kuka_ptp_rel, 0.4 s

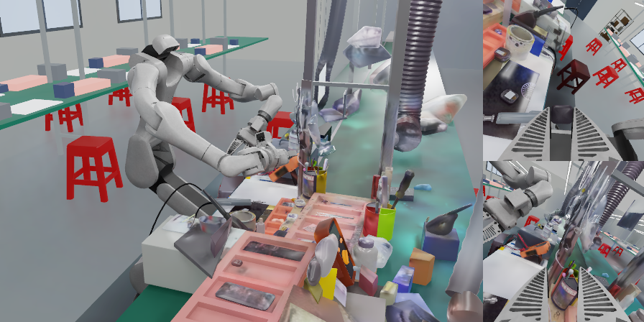R joints 0 -57 -99 -62 64 48 63, 558 -100 268, 12 96 -26, 91 0 42, 54. L joints 35 55 42 -121 -52 66 -58, 295 -16 181, -33 -73 -60, -84 -7 54, 39. Camera 964 -1731 859, -32 88 -34, 94 34 0

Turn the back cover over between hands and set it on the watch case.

R: PTP_REL {A1 0.03, A2 -0.05, A3 -0.01, A4 -0.11, A5 0.00, A6 -0.08, A7 0.05}
R: GRIP(55.8)
L: PTP_REL {A1 -21.76, A2 -15.67, A3 26.86, A4 2.60, A5 17.72, A6 6.12, A7 1.27}
L: GRIP(29.4)
